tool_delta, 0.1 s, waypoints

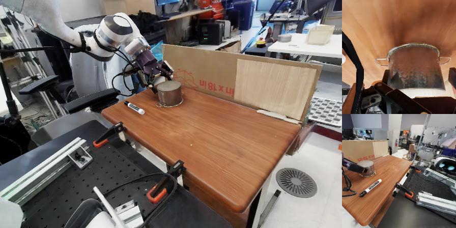R -57 312 674, 48 72 -50, 73 -1 69, 87. Camera 356, -6 54 84, 99 11 0

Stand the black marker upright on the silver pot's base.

R490442440502499501500
